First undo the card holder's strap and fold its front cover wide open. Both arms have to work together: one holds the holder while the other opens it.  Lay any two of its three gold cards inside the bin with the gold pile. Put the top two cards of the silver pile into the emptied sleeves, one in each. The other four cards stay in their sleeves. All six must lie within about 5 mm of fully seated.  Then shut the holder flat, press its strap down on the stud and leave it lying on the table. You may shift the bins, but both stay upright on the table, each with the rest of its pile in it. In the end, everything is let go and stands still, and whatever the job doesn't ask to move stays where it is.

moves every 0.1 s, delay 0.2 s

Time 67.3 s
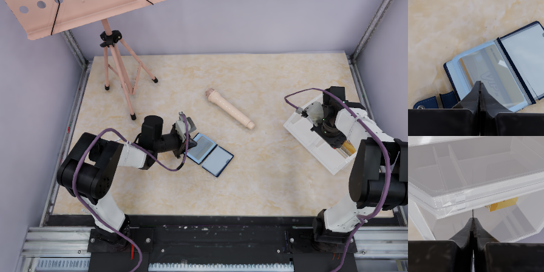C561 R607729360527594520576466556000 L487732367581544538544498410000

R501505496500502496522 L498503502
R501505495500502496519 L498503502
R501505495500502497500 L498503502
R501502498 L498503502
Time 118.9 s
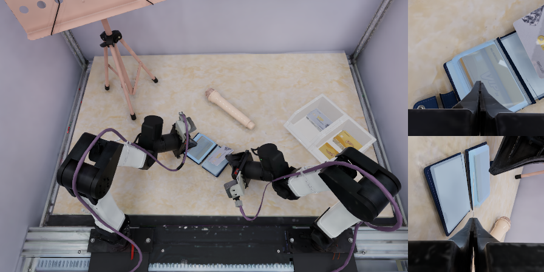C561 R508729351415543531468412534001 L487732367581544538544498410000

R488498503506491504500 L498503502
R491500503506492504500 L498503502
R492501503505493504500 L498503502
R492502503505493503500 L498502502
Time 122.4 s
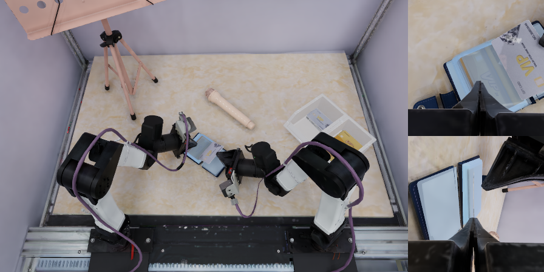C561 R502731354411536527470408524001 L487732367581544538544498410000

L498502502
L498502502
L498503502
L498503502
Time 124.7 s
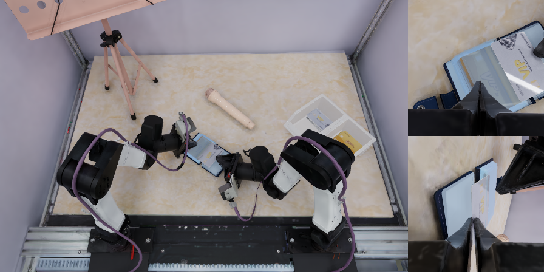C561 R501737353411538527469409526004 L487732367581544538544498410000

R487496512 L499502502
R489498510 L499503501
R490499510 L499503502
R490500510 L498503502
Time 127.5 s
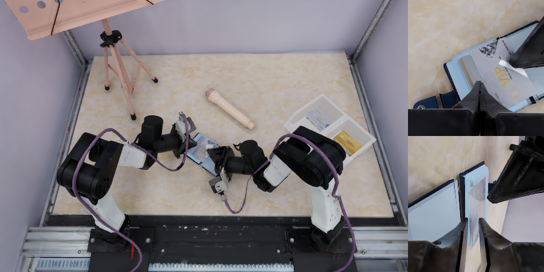C561 R494736358411537528470408525015 L487732367581544538544498410000

R505497495 L499502502
R504496497501500501495 L498503502
R504496497501500501495 L498503502
R504496497501500501495 L498502502
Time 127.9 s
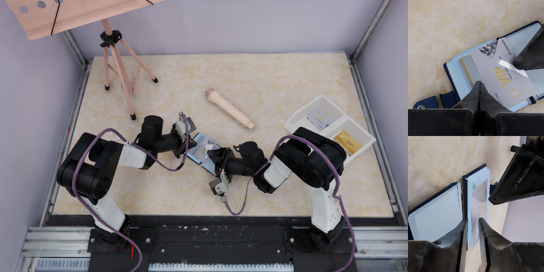C561 R494737357412538527469408525015 L487732367581544538544498410000

R504496497501500502495 L499502502
R503496498501500502495 L499503502
R501496500501500502495 L499503502
R500497500 L498503502
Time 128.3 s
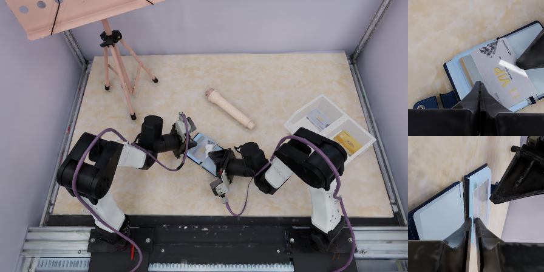C561 R495737357411537528469408525002 L487732367581544538544498410000

R500497500 L498502502
R500497501 L498503502
R500497501 L498503502
R500498501500500501507 L498503502
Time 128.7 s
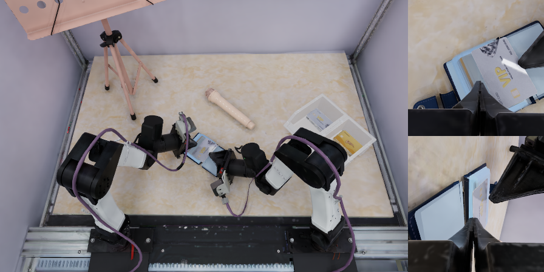C561 R495736356411537528470408525001 L487732367581544538544498410000

R499498501 L498503502
R499498501 L499503502
R499498500 L499503502
R499498500 L499503502
R499498500 L498502502
R499498500 L498502502
R499498500 L498502502
R499498500 L499502502
R499498500 L499503501
R499498500 L499502502
R499498500 L498503502
L498503502
L499503502
L499500502
L499497502
L498498502
L498498502
R498500502 L499498502
R497500503 L499498502
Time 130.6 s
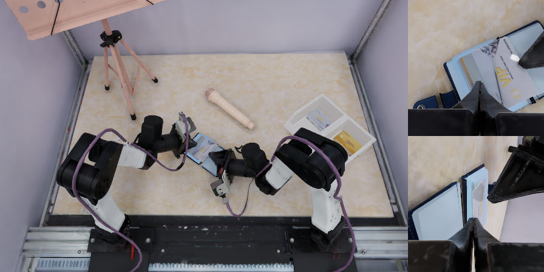C561 R495736356411536527471408525001 L487732367581544539544498410000

R496501505 L499498502
R494500506 L499498502
R493500508 L499498502
R492501508 L499498502
R493504508 L499498502
R493506507 L499498502
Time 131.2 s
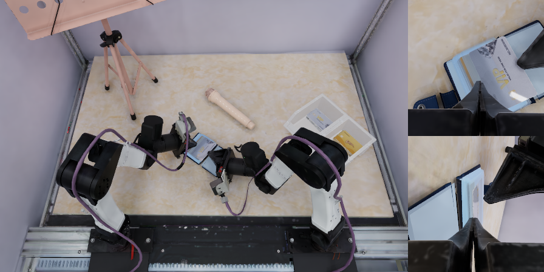C561 R494734357410534528472407524001 L487732367581545539544498410000

R495508506498501497500 L499498502
R496510504498501497500 L499499502
R497511503498501497500 L500498501
R498511503498501497500
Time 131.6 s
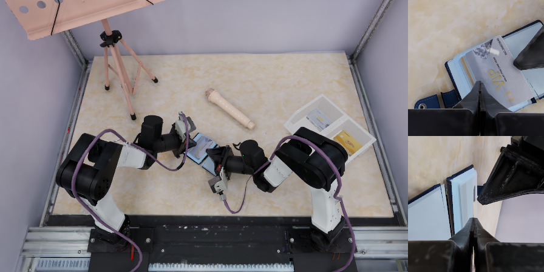C561 R493733358410533528473407523001 L487732367580545539545498411000

R498511503498501497500
R498511503498501497500
R498511503498501497500
R499511502498501497500
R501510500498501497500 L503499499
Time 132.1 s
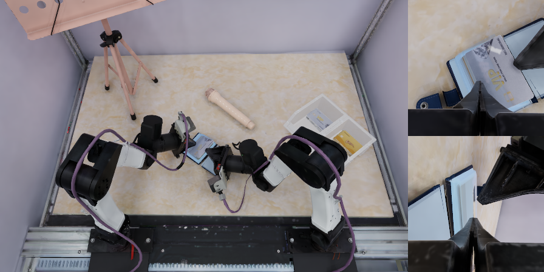C561 R492733359410533527473407523001 L486732368579545541546499411000

R502509499498501497500 L503499499
R502508498498501497500 L504499499
R502508498498501497500 L504499499
R502508498498501497500 L504499498
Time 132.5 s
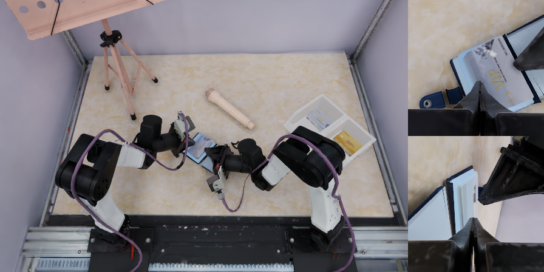C561 R492733360410533527473407523001 L485732368579546541547499412000

R502507498498500497500 L504499498
R502506498 L504499498
R502506498 L504499498
R502505498 L504499499
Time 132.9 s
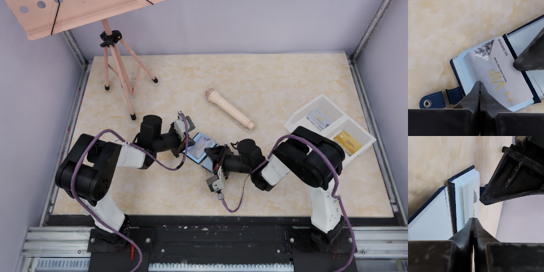C561 R492734360410534528472407523001 L485732368579546541547499412000

R502504498 L504498499
R502503498 L503498499
R502503499 L503498499
R502502499 L503498499
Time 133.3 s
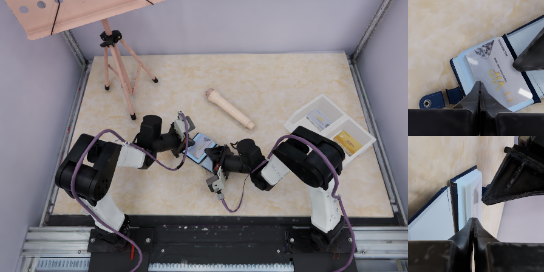C561 R492735359411535527471407524001 L485732368579546541547499412000

R502502499 L503499499
R502502499 L503498499
R501501499 L503498499
L503498499
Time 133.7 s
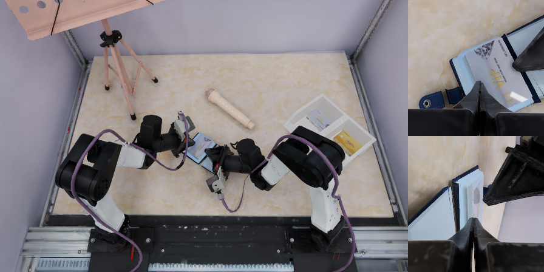C561 R492735359411536527470408524001 L485732368579546541547499412000

L503499499
L503498499
L503498499
L502498499
R501500500500501501517 L502501499
R501500499500501501517 L502503499
R501498500501500501513 L502503500
R500496500 L500503501
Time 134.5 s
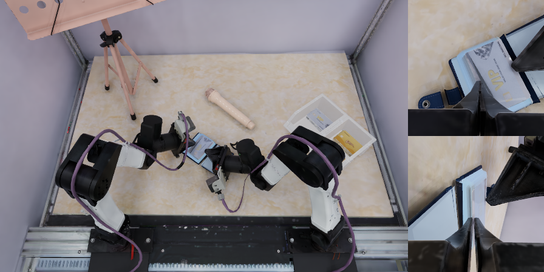C561 R492736359412538527469409526017 L486732368580545540546499411000

R499496500 L499503501
R499496500 L498503501
R499495500 L498503501
R499495501 L498503501
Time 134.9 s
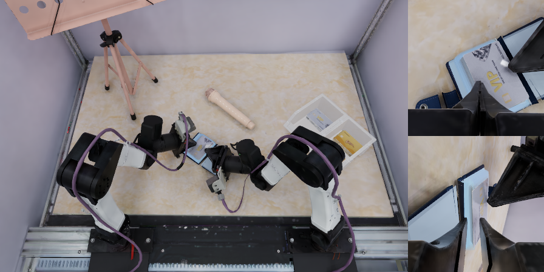C561 R492737359412538527469409526017 L487732368580544539545499410000

R498495501 L498503501
R498495501 L498503501
R498496501 L498503501
R499497501 L498503501
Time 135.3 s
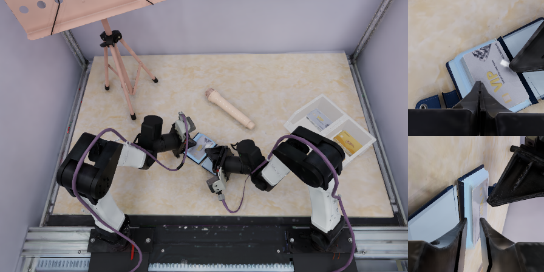C561 R493736359411537528469408526017 L487732368580544539545499410000

R499498500 L498503501
L498503502
L498503501
L498503502
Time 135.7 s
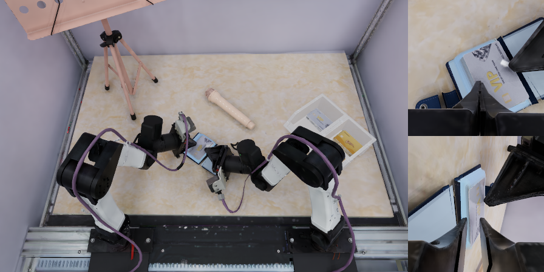C561 R492736359411536528470408525017 L487732368580544539545499410000

L498503501
R508497494 L497493502
R517493487 L495484503
R525492485500505495495 L495481502495494500514
R527487487501510492495 L494479502493490500510
R529488493502516487493 L494479505491485499522
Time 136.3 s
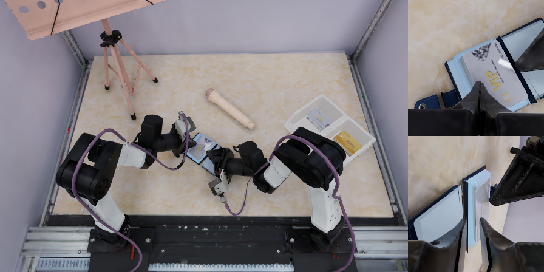C561 R496736355411538526469409526017 L486732366580547537544495410001

R532496495501520482500 L494479510490481499512
R535506493498522478495 L494479512489478498523
R540512494497524476500 L493479514489476498515
R537522497496521479494 L493478515489475498523
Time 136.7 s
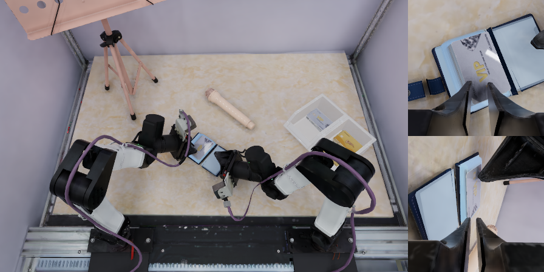C561 R502729353419543539464410525007 L486732363575555536553482417026

R532529498496517483500 L494477516490475498514
R525534500496512488500 L496477516495480498510
R518531499496508492500 L497476519501485497500
R512521499497506495500 L499476520506490497500
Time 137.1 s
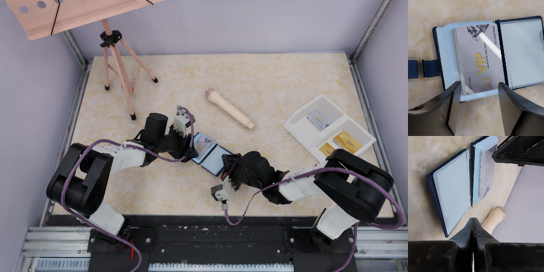C561 R509733352432555549456416532000 L484733362567564538567469433049

R505509502500505499500 L502477519508493496500
R502504504501504501500 L503479518509494496500
R502505503501504501500 L505478519511495496500
R503504502501504500500 L507480518511496496500
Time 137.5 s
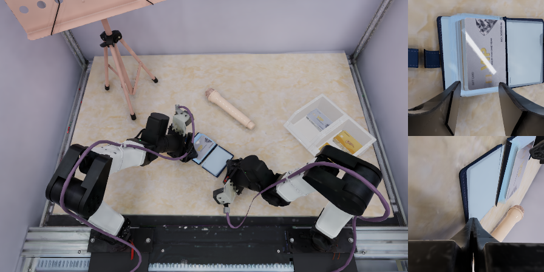C561 R511739351435559548452419535000 L483733361564566538571467438049

R503501501501504500500 L508483516511496496500
R503500501500503500500 L508484515510497495500
R504501500500503500500 L507484515510497495500
R504501500500503500500 L507484514509498495500
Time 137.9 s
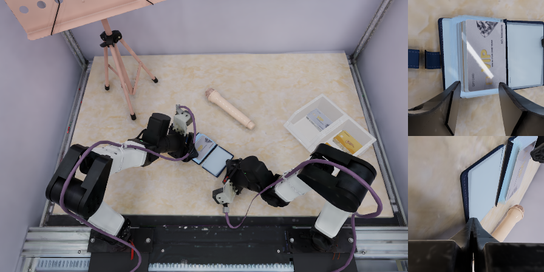C561 R511740352435558549453419535000 L484733362563566540572469438049

R504501500500503500500 L506483514509498495500
R503501500 L506483514509498495500
R502501500 L506483514509498495500
L506483514509498495500
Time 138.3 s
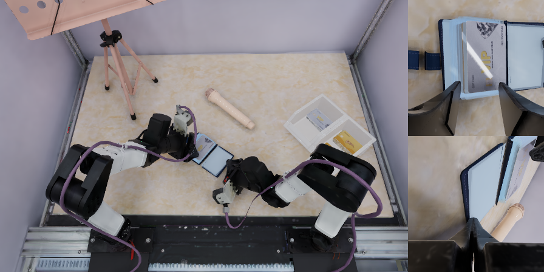C561 R511740352436558550454418535000 L484733362563566541572469438049

L506484513508498495500
L505484513508498495500
L505484512508499496500
L504485512507500496500
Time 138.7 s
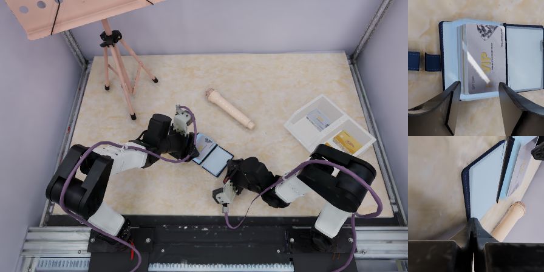C561 R512740352437558551454419536000 L484733362563565542573469439049

L504485511507500497500
L503486511506500497500
L502488509505500498500
L501490507504500499500
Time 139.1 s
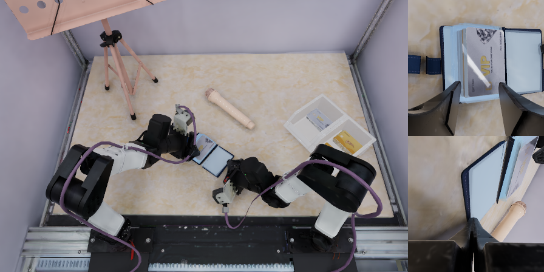C561 R512740352437558551454419536000 L485732363564562544573469438049

L500493505
L500496504
L500498503
L500498503
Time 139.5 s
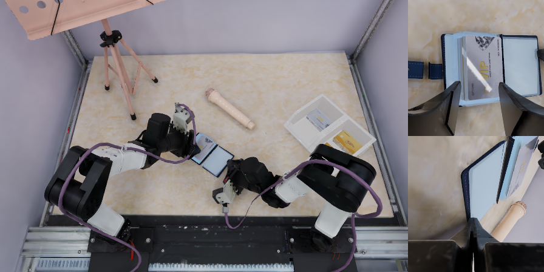C561 R512740352437558551454419536000 L486730364565560546572470438049

L500498503
L500499503
hold
L499501500
L499502500
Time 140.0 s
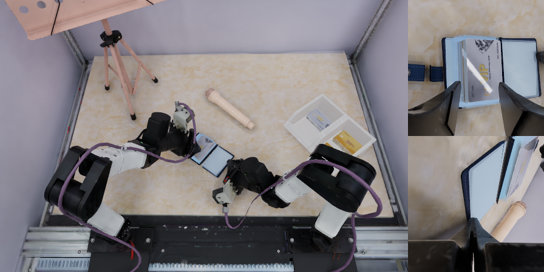C561 R512740352437558551454419536000 L486729365565560547572470437049

L499502500
L499502500
L499502500
L499502500
L499502499
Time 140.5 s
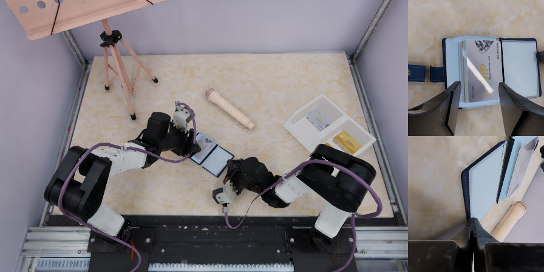C561 R512740352437558551454419536000 L486729365565560547572471437049

L499502499
R498499502 L500503498
R495498504 L501504498
R495498505 L502504497
R495501505 L502505497
R496503504 L503506496
R497503503 L503506496
R498503502 L503506496
R499503501 L502506496
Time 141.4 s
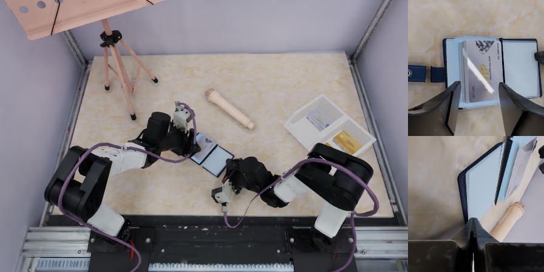C561 R511740353436557552455418535000 L486729365565560547572471437049

R499503501 L502507496
R499503501 L501507496
R499503501 L500506496
R500503501 L498505496
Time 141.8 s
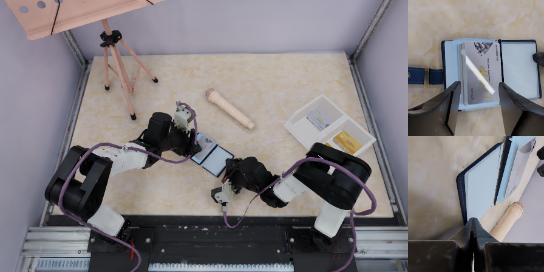C561 R510740353436557552455418535000 L487729365565559547572472436049

R501503500 L499503497
R501503499 L499502498
R502503499
R502503499
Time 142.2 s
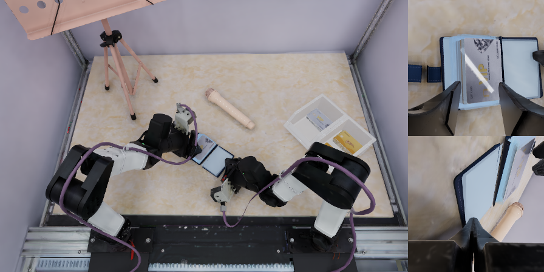C561 R510740353436557552455418535000 L487730364565560547572471437049

R502503499
R502503499
R502503499 L500502500
R502503499 L500504500
R502503499 L500506500
R502503499 L500508500
